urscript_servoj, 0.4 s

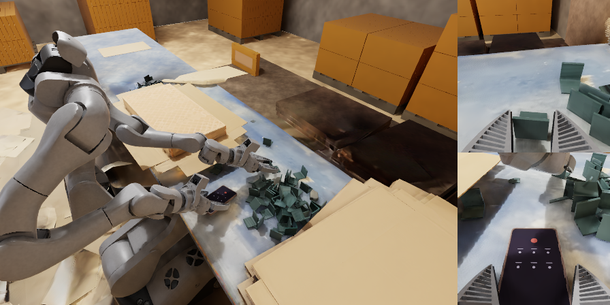R joints -133 -20 16 -153 15 -42 11, 316 -221 24, 70 24 -67, 33 -94 0, 100. L joints 54 -15 45 -73 -21 29 41, 631 -191 32, 84 -18 -51, -20 -98 1, 52. Camera -17 -832 839, 42 65 -63, 84 -54 0
servoj([-2.3265, -0.3427, 0.2735, -2.6633, 0.2649, -0.7267, 0.1949]) # right
rq_move(44) # right
servoj([0.9357, -0.2654, 0.7844, -1.2681, -0.3616, 0.5047, 0.7093]) # left
rq_move(145) # left

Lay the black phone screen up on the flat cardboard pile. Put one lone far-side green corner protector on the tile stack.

servoj([-2.3214, -0.3418, 0.2683, -2.6643, 0.2628, -0.7318, 0.1939]) # right
rq_move(109) # right
servoj([0.9322, -0.2658, 0.7845, -1.2607, -0.3625, 0.4972, 0.7150]) # left
rq_move(178) # left
